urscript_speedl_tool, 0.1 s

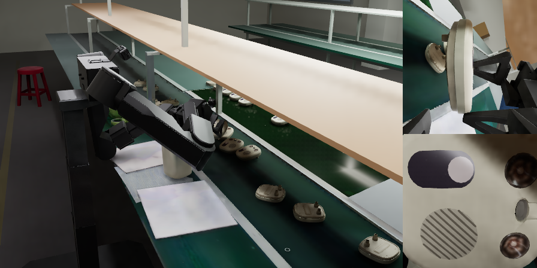R 33 614 1699, 28 82 50, 88 -1 -48, 99. L -25 597 1787, 80 8 -60, -20 -90 -38, 59. Camera 804, 0 34 94, 100 0 0

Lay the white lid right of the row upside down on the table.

speedl(in_tool([-0.004, 0.001, -0.003, 0.00, 0.00, 0.00]), a=5) # right
rq_move(19) # right
speedl(in_tool([0.000, 0.000, 0.000, -0.02, 0.00, -0.02]), a=5) # left
rq_move(106) # left
